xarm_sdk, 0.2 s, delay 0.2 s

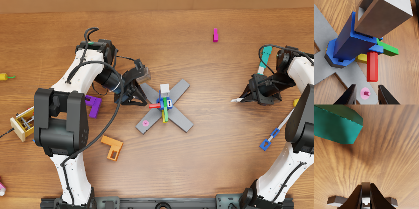R 346 -274 46, -2 49 -87, -100 -8 -2, 9. L 323 72 116, -30 -72 -63, -87 -8 50, 25. Camera 21 36 913, 34 -1 -94, -2 -100 0
right.set_servo_cartesian([346.0, -274.4, 46.1, -178.6, 29.0, -84.5])
right.set_gripper_position(81)
left.set_servo_cartesian([322.7, 72.2, 116.4, 141.7, -36.9, -59.6])
left.set_gripper_position(216)

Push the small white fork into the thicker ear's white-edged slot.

right.set_servo_cartesian([340.5, -248.6, 70.4, -174.2, 16.9, -68.0])
right.set_gripper_position(0)
left.set_servo_cartesian([300.1, 85.3, 131.7, 148.2, -42.7, -61.4])
left.set_gripper_position(211)
